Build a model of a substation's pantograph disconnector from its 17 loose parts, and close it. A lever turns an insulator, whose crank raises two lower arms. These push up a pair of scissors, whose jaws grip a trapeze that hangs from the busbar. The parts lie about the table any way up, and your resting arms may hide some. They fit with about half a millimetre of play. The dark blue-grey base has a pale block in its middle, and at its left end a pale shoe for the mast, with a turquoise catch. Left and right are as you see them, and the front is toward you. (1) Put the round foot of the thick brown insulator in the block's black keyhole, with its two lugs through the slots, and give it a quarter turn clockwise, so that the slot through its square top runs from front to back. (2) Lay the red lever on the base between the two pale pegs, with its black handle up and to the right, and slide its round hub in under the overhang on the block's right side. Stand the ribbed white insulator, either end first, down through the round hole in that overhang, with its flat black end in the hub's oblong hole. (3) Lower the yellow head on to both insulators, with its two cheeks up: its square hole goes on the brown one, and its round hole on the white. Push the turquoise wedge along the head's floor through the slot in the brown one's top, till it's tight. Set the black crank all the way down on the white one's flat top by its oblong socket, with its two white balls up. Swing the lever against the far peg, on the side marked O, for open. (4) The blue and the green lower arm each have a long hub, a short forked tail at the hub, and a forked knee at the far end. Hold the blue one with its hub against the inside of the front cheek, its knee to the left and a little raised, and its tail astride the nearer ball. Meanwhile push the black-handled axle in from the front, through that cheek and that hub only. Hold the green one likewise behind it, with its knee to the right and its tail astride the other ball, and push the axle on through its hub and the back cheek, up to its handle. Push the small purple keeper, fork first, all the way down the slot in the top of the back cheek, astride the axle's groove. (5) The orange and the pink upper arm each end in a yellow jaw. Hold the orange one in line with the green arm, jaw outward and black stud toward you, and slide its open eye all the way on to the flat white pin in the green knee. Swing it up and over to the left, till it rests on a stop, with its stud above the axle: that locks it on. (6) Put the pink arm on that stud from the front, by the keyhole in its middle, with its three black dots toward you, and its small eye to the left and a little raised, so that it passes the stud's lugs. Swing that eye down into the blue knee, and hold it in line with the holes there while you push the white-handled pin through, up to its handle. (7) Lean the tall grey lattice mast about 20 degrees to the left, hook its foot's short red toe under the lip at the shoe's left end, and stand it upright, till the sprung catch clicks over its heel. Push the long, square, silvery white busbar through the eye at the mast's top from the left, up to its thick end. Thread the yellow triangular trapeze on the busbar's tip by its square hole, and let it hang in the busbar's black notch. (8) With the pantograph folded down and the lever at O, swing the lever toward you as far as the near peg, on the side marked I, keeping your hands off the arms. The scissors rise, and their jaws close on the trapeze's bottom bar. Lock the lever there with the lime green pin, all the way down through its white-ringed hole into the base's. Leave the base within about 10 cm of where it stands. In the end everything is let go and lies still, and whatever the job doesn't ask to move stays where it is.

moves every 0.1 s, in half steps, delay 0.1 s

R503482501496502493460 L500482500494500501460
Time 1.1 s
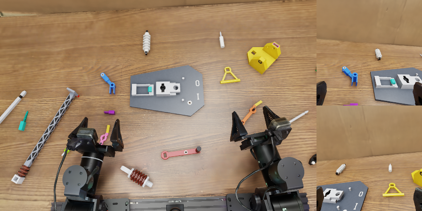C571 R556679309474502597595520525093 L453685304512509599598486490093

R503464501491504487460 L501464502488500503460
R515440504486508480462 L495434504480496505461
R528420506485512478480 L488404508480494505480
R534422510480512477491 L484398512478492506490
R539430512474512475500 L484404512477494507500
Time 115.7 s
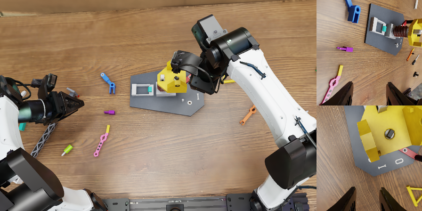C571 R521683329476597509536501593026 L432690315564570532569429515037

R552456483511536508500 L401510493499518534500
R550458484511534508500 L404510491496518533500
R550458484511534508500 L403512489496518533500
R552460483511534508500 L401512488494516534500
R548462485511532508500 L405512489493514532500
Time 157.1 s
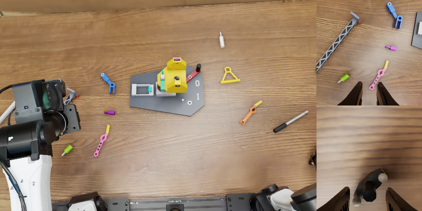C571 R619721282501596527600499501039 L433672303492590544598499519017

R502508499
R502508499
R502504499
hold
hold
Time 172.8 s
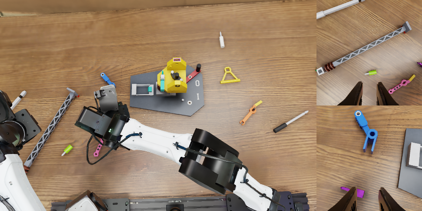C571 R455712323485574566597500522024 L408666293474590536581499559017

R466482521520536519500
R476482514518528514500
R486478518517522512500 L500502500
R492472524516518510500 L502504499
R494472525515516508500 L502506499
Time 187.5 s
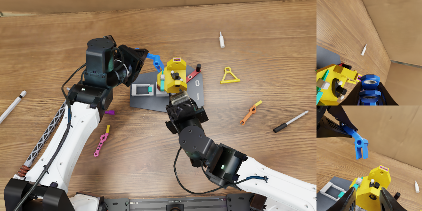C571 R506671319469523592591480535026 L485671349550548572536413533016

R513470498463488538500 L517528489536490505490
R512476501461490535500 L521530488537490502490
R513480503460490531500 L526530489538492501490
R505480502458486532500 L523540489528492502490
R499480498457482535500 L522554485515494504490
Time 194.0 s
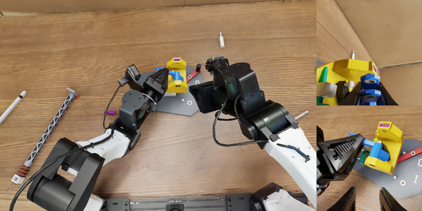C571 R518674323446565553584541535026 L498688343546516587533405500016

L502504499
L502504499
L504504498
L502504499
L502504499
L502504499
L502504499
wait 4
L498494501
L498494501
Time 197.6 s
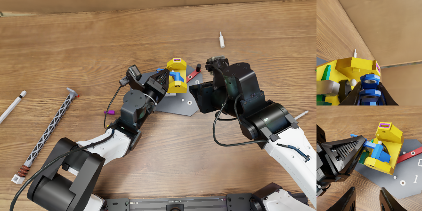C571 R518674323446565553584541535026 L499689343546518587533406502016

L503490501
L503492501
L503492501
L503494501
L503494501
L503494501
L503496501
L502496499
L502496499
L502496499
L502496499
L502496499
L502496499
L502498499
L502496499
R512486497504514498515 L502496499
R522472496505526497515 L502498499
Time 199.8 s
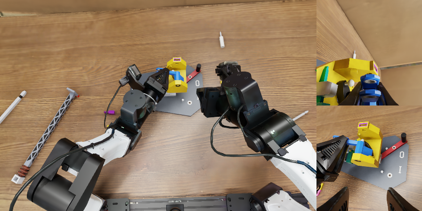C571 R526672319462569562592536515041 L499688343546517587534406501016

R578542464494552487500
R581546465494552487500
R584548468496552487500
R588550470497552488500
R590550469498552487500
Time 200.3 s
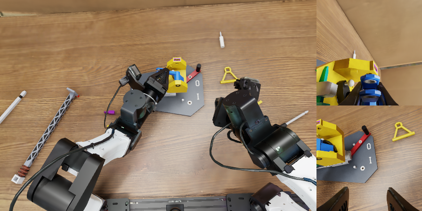C571 R540679313488574566595529485041 L499688343546517587534406501016

R567538478499538489500
R567538478499538489500
R574546473497540488500
R561540475497532490500
R565542475499536489500
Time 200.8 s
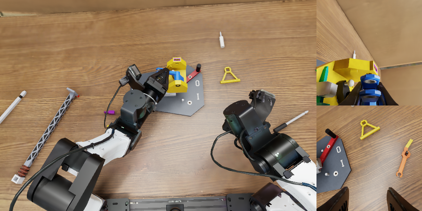C571 R552686309508576564590522463041 L499688344546517587534406501016

R574546473498540487500
R564542475497534488500
R566544476496534487500
R572550474494536483500
R565550473492530484500
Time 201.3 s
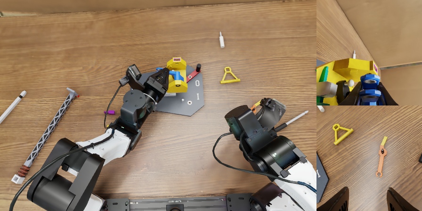C571 R563693305526577559581516444041 L499688344546517587534406501016

R567552474492534484500
R574554473494538483500
R582564471493544481500
R580560472496544482500
R562542476497532484500
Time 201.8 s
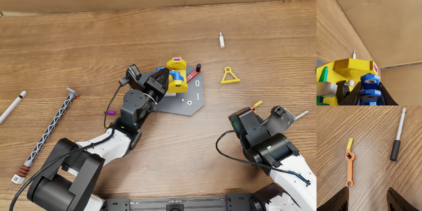C571 R575704302544577546566506426041 L499688344546517587533406501016

R553538481495528485500
R548536485496526487500
R549540482493524486500
R540532481496520487500
R532524489497514488500
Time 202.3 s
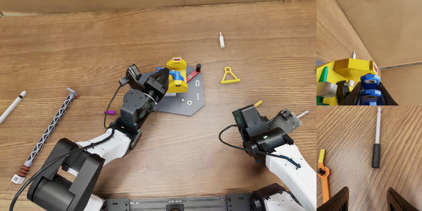C571 R581709302553576537555502417041 L499688344546517587533406501016

R529520495500510491500
R529518495500508491500
R527518491496504493500
R524518490494502492500
R522520491494500492500
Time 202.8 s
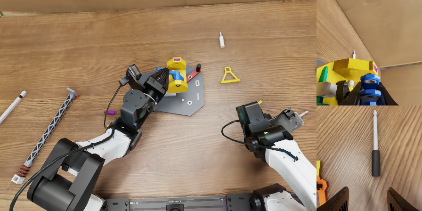C571 R584711304556575536549505413041 L499688344546517587533406501016

R519522489492500493500
R516520483491500491500
R513516480492498493500
R511514481492498493500
R511512481492500493500
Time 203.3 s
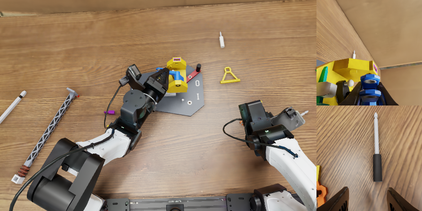C571 R586712306556574536549505413041 L499688344546517587533406501016

R511512481492500493500
R510508484495500494500
R508506489496500495500
R505502496
hold
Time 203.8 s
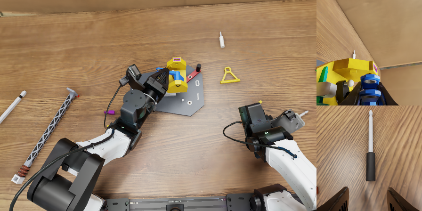C571 R587714304558574534549502413041 L499688344546517587533406501016

hold
hold
hold
R514520497494498496500
R529540495490496494500
R537548502490496494500
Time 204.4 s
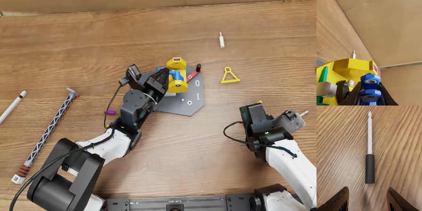C571 R589716304559573534549501413041 L499688344546517587533406501016

R533542508492494497500
R525534515495494498500
R511524508494494501500
R504524507495494503500
R503520512498494505500
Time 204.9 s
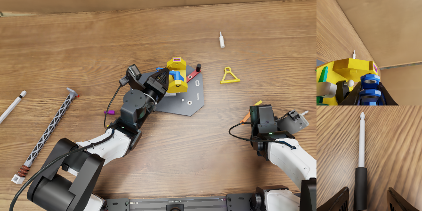C571 R595722305562571533548498413041 L499688344546517587533406501016

R504520513499496507500
R500518509499496507500
R499516512501496506500
R499516512503496505500
R502516513503496505500
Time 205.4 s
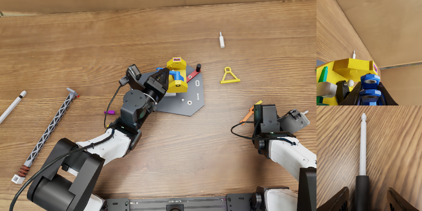C571 R598725308562571534548499413041 L499688344546517587533406501016

R502516513501496506500
R498512510501496506500
R493508508501496506500
R490506507501496506500
R491506504501498506500
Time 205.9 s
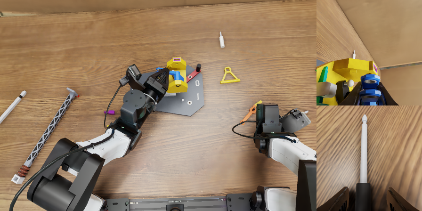C571 R599726309562571534549500413041 L499688344546517587533406501016

R491506504501498506500
R492506506501498506500
R492504506501498506500
R494502505
R496500506
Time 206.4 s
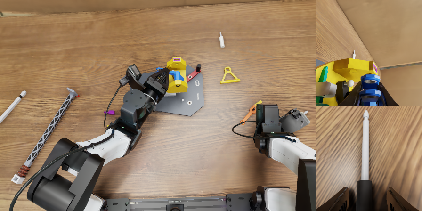C571 R598727309560572534549500413041 L499688344546517587533406501016

R498498505
R500498504
R500498504
R500498504
R500498504
R500498504
R499498503
R499498503
R499498503
R499498503
R499498503500500500460
R499498503502500499460
R500498500501500497485
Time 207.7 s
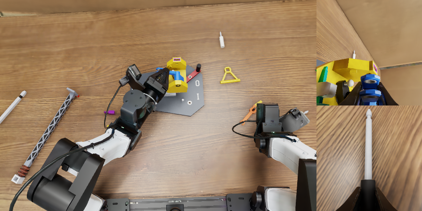C571 R598727309559573535550501413014 L499688344546517587533406501016

R502498499499500498486
R502498499499500498486
R502498499499500498486
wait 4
R498458519509498500490
R495416540518496500490
R478390537526486503490
R461388526528478506490
R429408506523468511490
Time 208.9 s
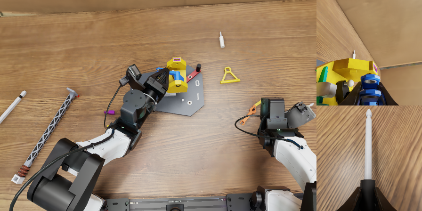C571 R597715312558570541551507415014 L499688344546517587533406501016

R406420504522462514490
R400436505521464516490
R403448503520468514490
R411460501517474516490
R413464496515476517490
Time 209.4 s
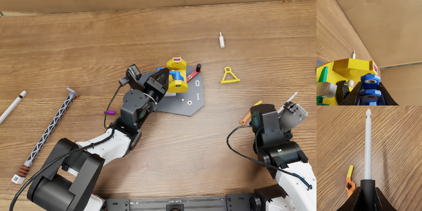C571 R578701310540568562572519433014 L499688343546517587533406501016

R415464495515478517490
R412464494515478517490
R443472497512488514490
R445474496511488513490
R434476492508484512490
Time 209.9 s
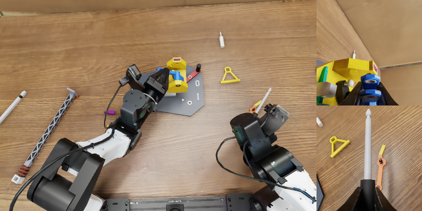C571 R563697308524568570580527447014 L499688343546517587533406501016

R417474490508478512490
R444478494507488510490
R446482495505488511490
R437482493505484511490
R417478490506478513490
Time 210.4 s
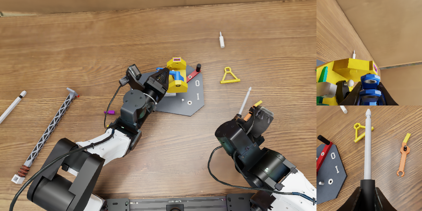C571 R550695306510567574586532459014 L499688343546517587533406501016

R438482492505486511490
R438482492503486512490
R429480490504482513490
R413478487505478515490
R436484491504484513490
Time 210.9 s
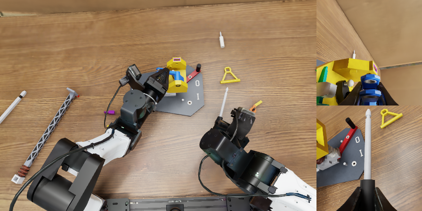C571 R536692304494566575589537474014 L499688343546517587533406501016

R437486489502484513490
R426486485501480515490
R409484478502474517490
R433488482500482513490
R438492477497482513490
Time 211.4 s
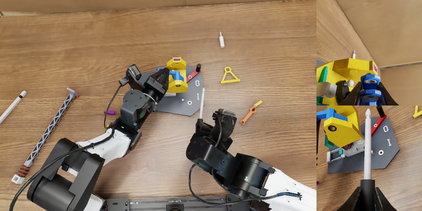C571 R522690301479563575589544487014 L499688343546517587533406501016

R435494476497480513490
R431492474498478514490
R441494475497480513490
R449496478497482508490
R463496483496488506490
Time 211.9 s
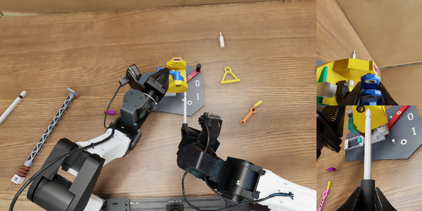C571 R511689297467562571587550498014 L499688343546517587533406501016

R473500495497492504490
R483500506498494505490
R487504511499494503490
R493508512
R497514513
